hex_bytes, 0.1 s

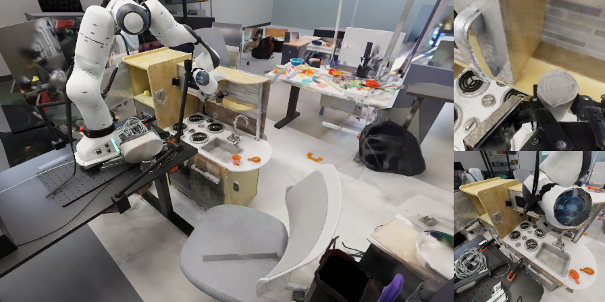R -42 602 1368, 21 60 77, 97 -2 -24, 38. Camera 903, 0 60 80, 100 -1 0

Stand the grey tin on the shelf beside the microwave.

82886C84577E814873FFF
